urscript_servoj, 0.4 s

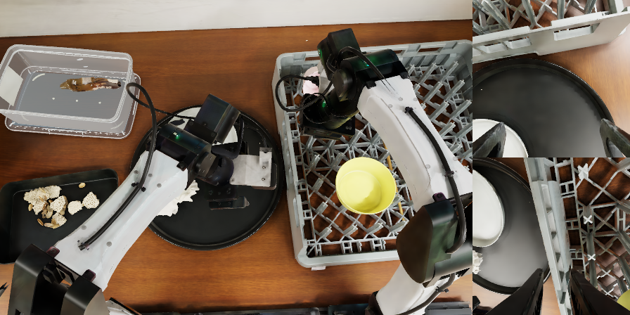R joints 13 107 97 -73 -13 23, 361 -127 176, 7 24 -97, -15 -96 -25, 23. L joints -31 93 73 -54 23 61, 263 11 161, 1 -47 -88, -99 10 -6, 78. Camera 32 28 894, 36 -1 -93, -4 -100 -1
servoj([0.2232, 1.8618, 1.6884, -1.2785, -0.2209, 0.3989]) # right
rq_move(192) # right
servoj([-0.5411, 1.6207, 1.2812, -0.9432, 0.3936, 1.0593]) # left
rq_move(41) # left

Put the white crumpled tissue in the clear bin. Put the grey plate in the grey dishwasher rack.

servoj([0.3548, 1.9488, 1.7200, -1.1658, -0.2616, 0.6068]) # right
rq_move(179) # right
servoj([-0.4074, 1.6060, 1.1996, -0.9769, 0.3754, 1.1819]) # left
rq_move(40) # left
